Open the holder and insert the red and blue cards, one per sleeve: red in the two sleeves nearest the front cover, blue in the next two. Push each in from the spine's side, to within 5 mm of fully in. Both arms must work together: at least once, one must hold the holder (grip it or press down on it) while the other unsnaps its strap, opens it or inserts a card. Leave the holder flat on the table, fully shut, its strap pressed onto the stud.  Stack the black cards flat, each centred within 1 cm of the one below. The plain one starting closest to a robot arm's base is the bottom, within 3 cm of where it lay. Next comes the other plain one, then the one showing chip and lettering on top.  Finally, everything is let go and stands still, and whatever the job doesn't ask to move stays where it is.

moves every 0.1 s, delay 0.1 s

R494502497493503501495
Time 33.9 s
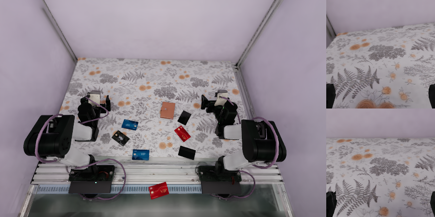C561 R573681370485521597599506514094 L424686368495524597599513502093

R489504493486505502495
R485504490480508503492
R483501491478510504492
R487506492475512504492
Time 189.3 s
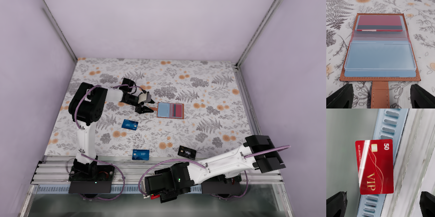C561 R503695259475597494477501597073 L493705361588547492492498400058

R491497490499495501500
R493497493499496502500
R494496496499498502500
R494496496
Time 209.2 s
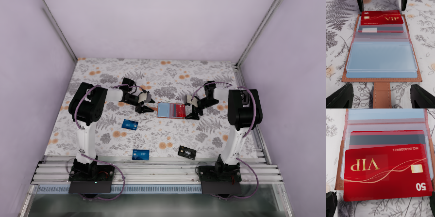C561 R541709361430572500505505600092 L493705361588547492492498400058

R492483503502499507500
R495486502502500505500
R497489502502500503500
R499493501
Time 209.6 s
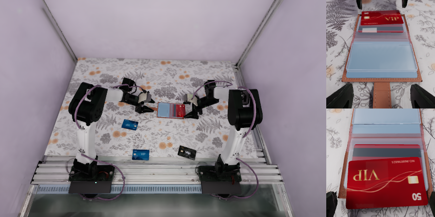C561 R539705362426567499503504600092 L493705361588547492492498400058

R500497500
hold
R501503499
R501503499
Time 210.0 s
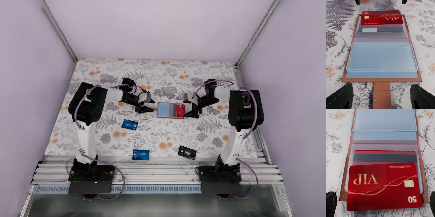C561 R538703362425566500503502600092 L493705361588547492492498400058

R501503500
R501502500
R501502499
R501502500
R501502499
R501502500
R501507499
R501511499
R501511499
R501514498
R502517498
R502519497
R502520497
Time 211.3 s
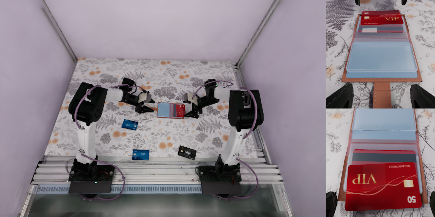C561 R538704362425566501503501600092 L493705361588547492492498400058

R501521497
R501521497
R501521497
R501518496
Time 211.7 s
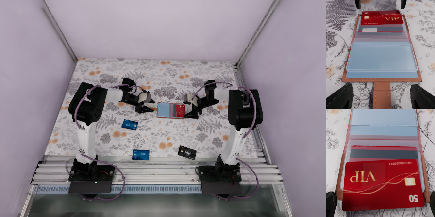C561 R539706362425566501503501600092 L493705361588547492492498400058

R501516497
R501514497
R501513497
R501513496
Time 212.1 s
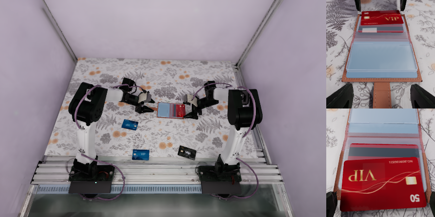C561 R539707362425566502503501600092 L493705361588547492492498400058

R501513496
R501512496
R501508497
R501507498
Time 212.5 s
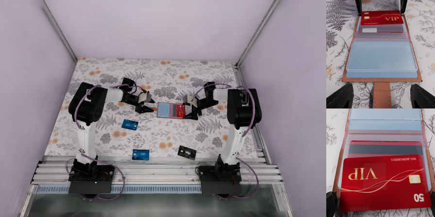C561 R539709362425566501503502600092 L493705361588547492492498400058

R501506498
R501506498
R500506498
R501506498
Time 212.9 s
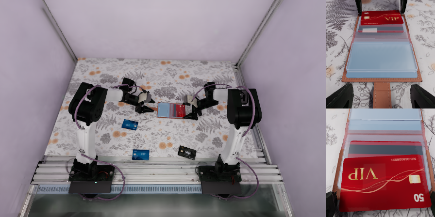C561 R539709362424565501503502600092 L493705361588547492492498400058

R501506498
R501506498
R501506498
R501506498
R501506498
R501506498498500498495
R501506498498500498495
R501506498498500498492
R501505497498500498492
R502505497497501498492
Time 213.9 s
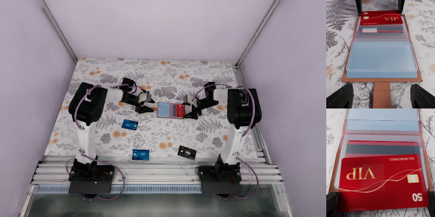C561 R539709363424565502503501600086 L493705361588547492492498400058

R502505497497501497492
R502505496497501497495
R502505496497501497495
R502499496497501498506
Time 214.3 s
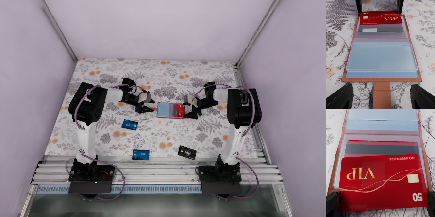C561 R539709363424565502503500600085 L493705361588547492492498400058

R502493496497501498500
R502488497498501498500
R502483497498501498500
R502483497498501498500
R502483497498501498500
R493481498498502493500
R486480499498503489500
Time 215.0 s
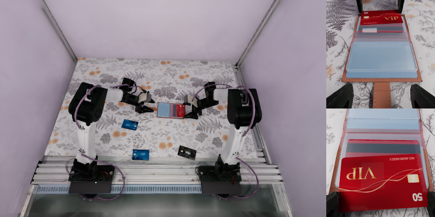C561 R539709362425566502504502600085 L493705361588547492492498400058

R481480501499503487500
R483482503501502490500
R486481507503502493500
R488481509504503494500
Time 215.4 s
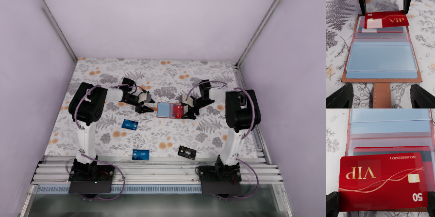C561 R535708361434576499506506600085 L493705361588547492492498400058

R486481509504502494500
R485481509505501494500
R485480509505501495500
R485479509505501496500
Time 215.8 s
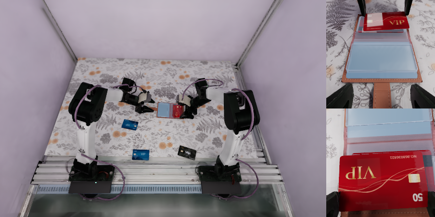C561 R533708361441581500509507599085 L493705361588547492492498400058

R486479509505501497500
R487479509505500500500
R489479509506500502500
R491479509506499503500
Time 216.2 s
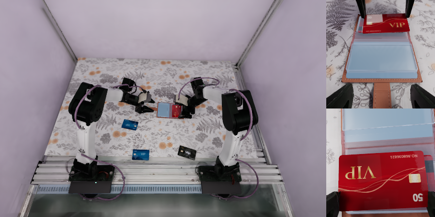C561 R531708361447585500511507599085 L493705361588547492492498400058

R491479509506499504500
R491479509506499504500
R491479509506499504500
R491480509506498504500
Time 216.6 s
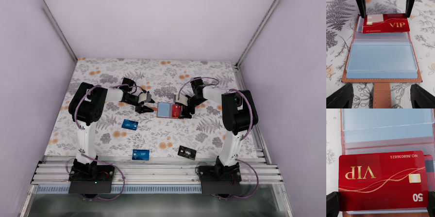C561 R531707361447585500512508599085 L493705361588547492492498400058

R492482508506498504500
R493487506505499503500
R496495502502499503500
R497500500
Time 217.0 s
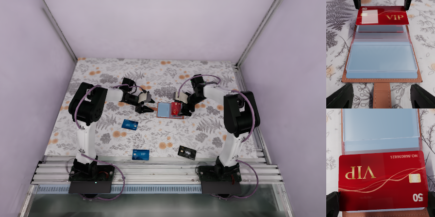C561 R530702363446584503511503599085 L493705361588547492492498400058

R497502500
R498502500
R498502500
R499503500
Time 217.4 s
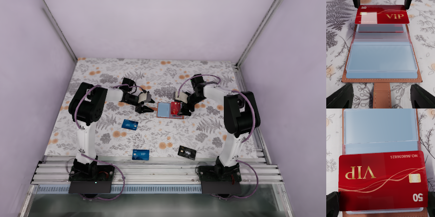C561 R529702363445583504511502599085 L493705361588547492492498400058

R500503499
R501504499
R501504498
R501504498
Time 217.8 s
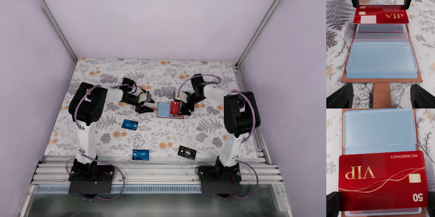C561 R529701363444583504510502599085 L493705361588547492492498400058

R502504498
R499506497498505493500 L505503499
R496507496498510487500 L511506499500499502500
R494508495498514481500 L515509499
R495507496499516479500 L517512499500499503500
R501504500500516481500 L514513500499498504500
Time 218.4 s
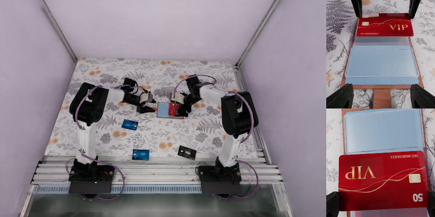C561 R525703361451587504515504599085 L496705361588547492491499400058

R508501505501513486500 L507512502499497503500
R510499507502510491500 L503508503500497503500
R509498507502507493500 L501509504
R507498506502505495500 L502512502
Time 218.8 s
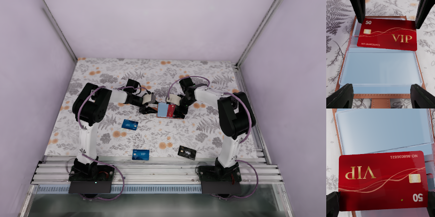C561 R524705360461592507523503597085 L498707361587548492492498400058

R506497505502504495500 L502513501
R505497505502503496500 L502515500
R505497505502503496500 L502515499
R504497505502503496500 L502514499
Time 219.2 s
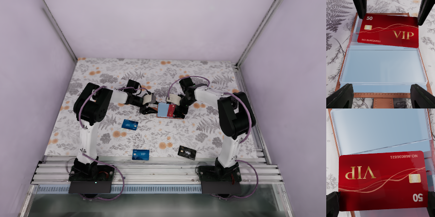C561 R525706360462592507525503597085 L499709361587548493493499400058

R504497504502502497500 L502512499
R502496503502501498500 L501510498
R500496502 L501508498
R499496502 L500508498
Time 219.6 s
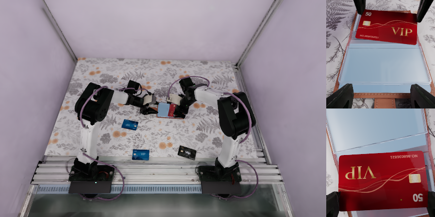C561 R526706361465593509527501596085 L499710361587548493493499400058

R499495501 L500508498
R499496501 L500507498
R499497500 L500506498
R499497500 L500504499
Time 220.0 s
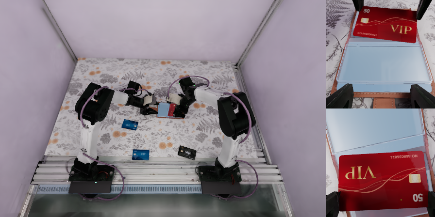C561 R526706361466593510527500596085 L499711361587549493493499400058

R499497500 L500504499
R499497500 L500504499
L500504499
L500504499
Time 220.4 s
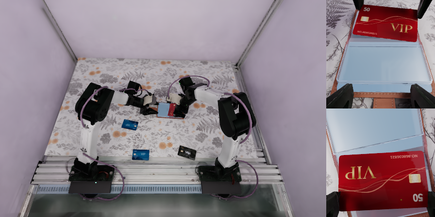C561 R526705362465593510527500596085 L499711361587549494493499400058

L500504499
L500504499
L500503499
L500503499
L499503499
R500503500 L499503499
R499505500 L500503499
R499506500 L500503499
R499508501 L500503499
R499508501 L500503499
R499508501 L500502499
R499508501 L500502499
R499508501 L500503498
R499508500 L500503498
R500508499 L500503498
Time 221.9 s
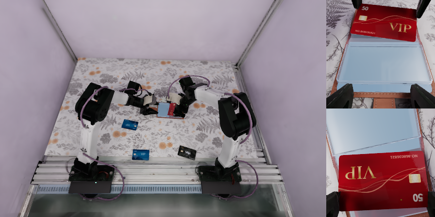C561 R526705362465593511527499596085 L499711361587549494493499400058

R500508498 L500502499
R501506497 L500502498
R501504497 L500502499
R501503496 L500502499
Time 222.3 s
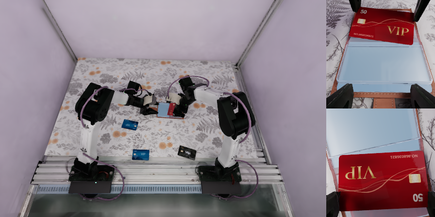C561 R525706363465593511527499596085 L499711361587549494493499400058

R501503496 L500502499
R501503497 L500503499
R502503497 L500503498
R502503497 L500503498
R502503497 L500502499
R502503497 L500502498
R502502497 L500502498
R502502497 L500503498
R502502497 L500502499
R502502497 L500502499
R502502497 L500502499
R502502498 L500503498
R502501498 L500502499
R502501499 L500502498
L500503499
R502500499 L500503499
R503500500 L500502499
R504500500 L500502499
R505500500 L500503499
R505500500 L500502498
R504500501 L500502499
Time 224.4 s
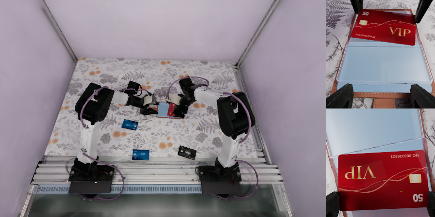C561 R525706362464593510527499596085 L499711361587549494493499400058

R504499501 L500502499
R504499502 L500502498
R503499502 L500503498
R502498501 L500503498
R502498501 L500503498
R501498501 L500502498
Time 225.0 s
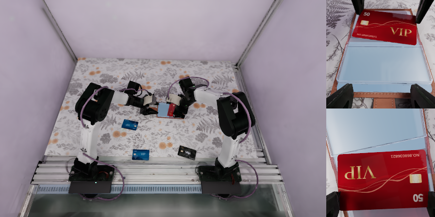C561 R525707362464593510526500596085 L499711361587549494493499400058

R501498501 L500502499
R501498501 L500502499
R501498501 L500503498
R500498502 L500502498
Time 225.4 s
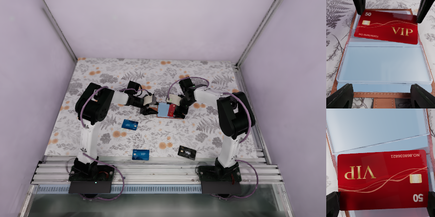C561 R526707361465593509526501597085 L499711361587549494493499400058

R498497504 L500502499
R498497504 L500503499
R498493506 L499503498
R498490507 L500502498
R497490507 L500502498
R495490507 L499503498
R494490507502500502500 L500502499
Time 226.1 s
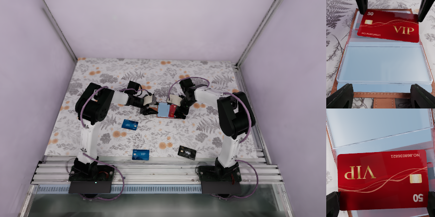C561 R527707360466594508526501596085 L499711361587549494493499400058

R494490508502500502500 L500502499
R494492508503500502500 L500502499
R494494509503500502500 L500502499
R493496509503500502500 L499503499
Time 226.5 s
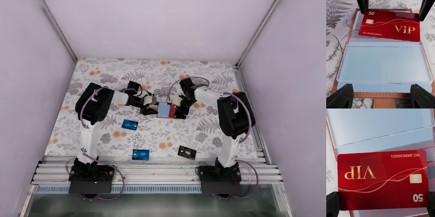C561 R527707360466594507526502596085 L499711361587549494493499400058

R493497509503500503500 L500502499
R493497509503500503500 L500502498
R493497509503500503500 L499502499
R493497509503500503500 L500503499
R493497509503500502500 L500502498
R494497508503500502500 L499503499
R494497507503500502500 L499502499
R495496507502500502500 L499502499
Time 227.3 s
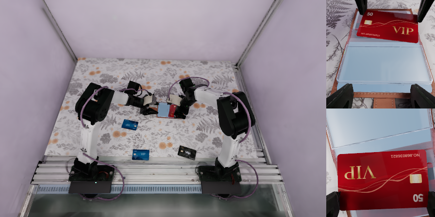C561 R527707361466594508526501596085 L499711361587549494493499400058

R496496506 L500502498
R497497503 L499502499
R498499500 L499503499
R499500498 L500502499
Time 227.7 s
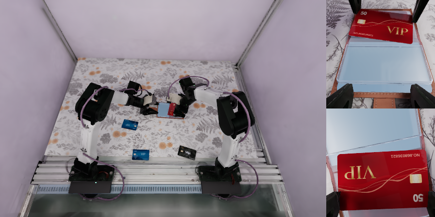C561 R526707363465593510526499596085 L499711361587549494493499400058

R500500498 L500502498
L500502498
L499502499
L499503499
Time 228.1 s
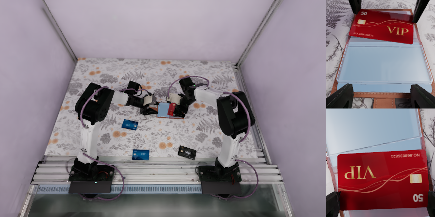C561 R526706363464593510526500596085 L499711361587549494493499400058

L500503499
L500502499
L499502499
L499502499
R501501497497501493500 L500502498
R501501496495501485500 L500502499
R502501497496501486500 L500502499
R503503496497500488500 L499503499
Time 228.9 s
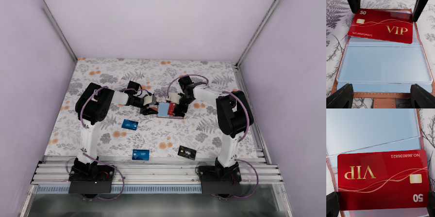C561 R525706364468594509527500596085 L499711361587549494493499400058

R507505492497501491500 L499502499
R509505494498501493500 L500502499
R507504497499501494500 L500503498
R505503498500500495500 L500502499
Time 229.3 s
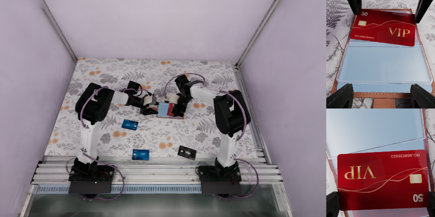C561 R525706363472596507527501596085 L499711361587549494493499400058

R505503498500500496500 L499503499
R504503498499500496500 L499502499
R504503498499500497500 L500502499
R503502499 L500502498
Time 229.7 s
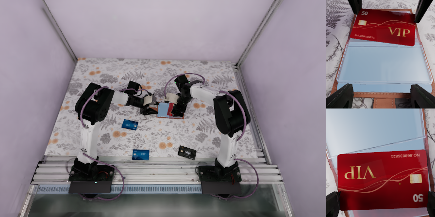C561 R525706362474596507527501596085 L499711361587549494493499400058

R503503499 L499502499
R503503499 L499503498
R502503500 L500502498
R502503500 L499502499
R502502500 L499502499
R502502500 L499502499
L500502499
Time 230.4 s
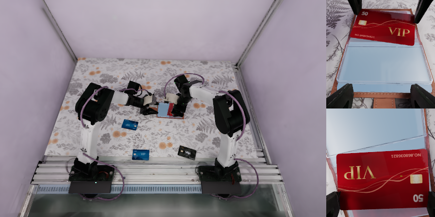C561 R525706362475597507527500596085 L499711361587549494493499400058

L500502499
L499502499
R503500500 L499502499
R505500500 L500502499
R505500499 L500502498
R503500499 L500503499
R502500498 L499503499
R502500498 L499502499
R502500498 L500502499
R502500498 L500502498
R502500498 L500502499
R502500498 L499503499
R502500498 L499502499
R499498500 L500502498
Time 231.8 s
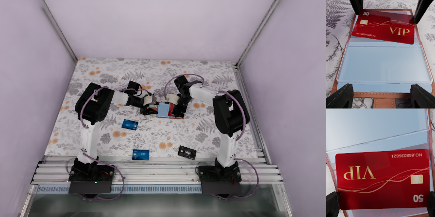C561 R526707362477597506527500596085 L499711361587549494493499400058

R498497500 L500502498
R498497500 L499502499
R498497500 L499502499
R497496501 L499502499
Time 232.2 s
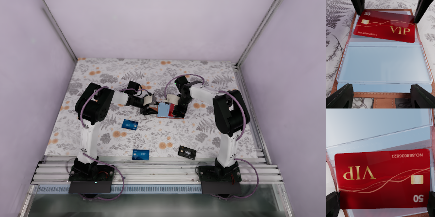C561 R527708361478597505527501596085 L499711361587549494493499400058

R495495502 L499503498
R495495503 L500502499
R495495503 L499502498
R495492503 L499502498
R496488504 L499503498
R495488504 L500503498
R493488505 L499503498
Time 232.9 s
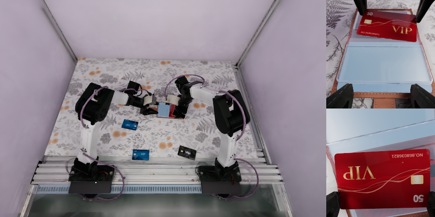C561 R527708361478598504527502596085 L499711361587549494493499400058

R493489506502500502500 L499502498
R493490505502500502500 L500503498
R494493505502500502500 L499503499
R495495505502500502500 L499503499
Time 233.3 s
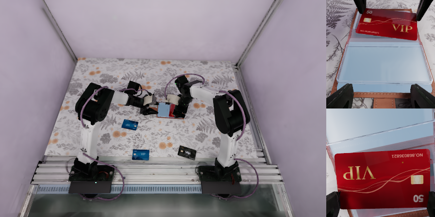C561 R527707361479598504527502596085 L499711361587549494493499400058

R495497505502500502500 L500502499
R495498505502500502500 L500502498
R495498505502500502500 L499502498
R495498505502500502500 L499502499
R495498505502500502500 L500503498
R494498505502500502500 L500503498
R495498505502500502500 L499503498
R496499504 L499502499
R496499503 L499502499
R497499502 L500502498
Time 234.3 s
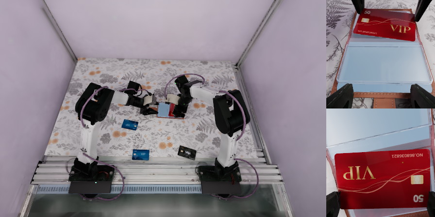C561 R527707362478597505527501596085 L499711361587549494493499400058

R498499501 L500503498
L499503499
L500502499
L499502499
L499502498
R500496500 L500502498
R500493500 L500503498
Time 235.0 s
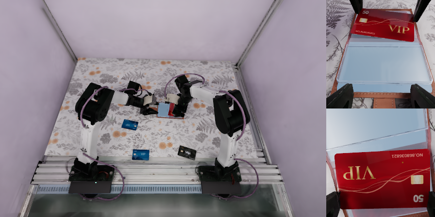C561 R526707362477597506527500596085 L499711361587549494493499400058

R499494499 L499502499
R498495498 L499502499
R500498495 L500502498
R501499494 L500502498
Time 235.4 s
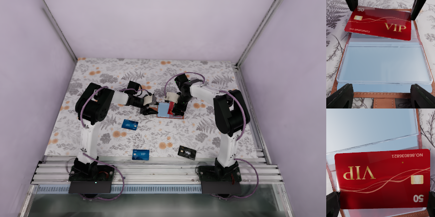C561 R526705364476597508527499596085 L499711361587549494493499400058

R501502494 L499502499
R501503494 L499502498
R501505494 L500503498
R501507494 L499503499
R501506494 L499502498
R501506494 L499502499
R501506494 L500502498
R501506494 L500502498
R501506494 L499502498
R501506494 L499502499
R501506494 L500502498
R502506495 L500502499
R502506496 L499502499
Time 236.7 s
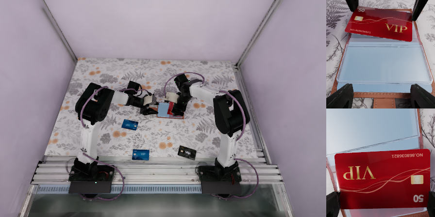C561 R525706363476597507527499596085 L499711361587549494493499400058

R502504497 L499502499
R501503498 L500503498
R501503499 L500502499
L499502498
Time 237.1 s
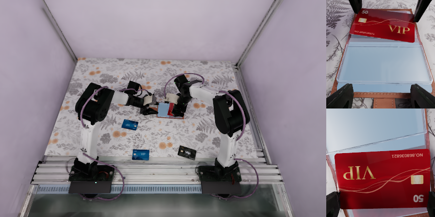C561 R526706362477597506527500596085 L499711361587549494493499400058

L499503498
L500503498
L500502498
L499503498
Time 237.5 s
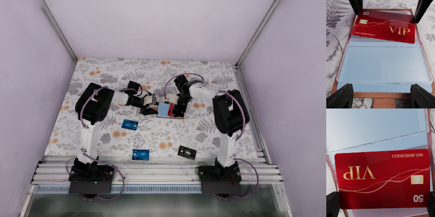C561 R526707362477597506527501596085 L499711361587549494493499400058

L499502498
L499502499
L500503498
R500501501 L499502498
L499502499
R499500500499500496500 L499502499
R497499500498501493500 L499502499
R496497499497501489500 L499502499
R496494500496501486500 L500502498
R497496499497500491500 L500502498
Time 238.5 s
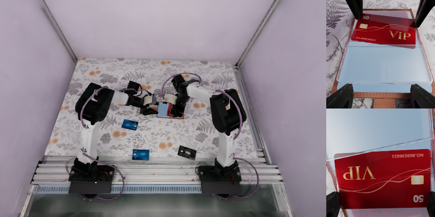C561 R523708362481598504527501596085 L499711361587549494493499400058

R498497499498500497500 L499502499
R500498499499498501500 L499502498
R499498500499497503500 L500502498
R497498500498496504500 L500503498
